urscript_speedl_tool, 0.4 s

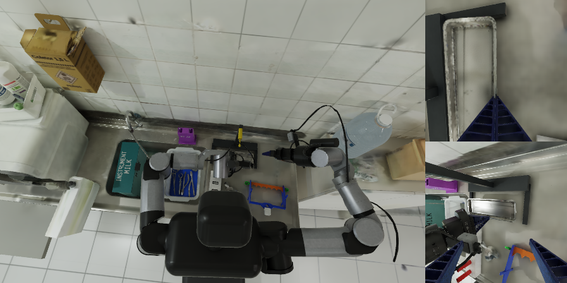R 288 974 312, -52 78 34, 83 56 -1, 92. L 129 1153 322, 35 91 24, -11 30 -95, 3. Camera 1326, 1 93 37, 100 -1 0

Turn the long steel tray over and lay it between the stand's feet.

speedl(in_tool([0.000, 0.000, 0.000, 0.00, 0.00, 0.00]), a=5) # right
rq_move(27) # right
speedl(in_tool([-0.003, -0.003, 0.012, 0.00, 0.00, 0.00]), a=5) # left
rq_move(255) # left
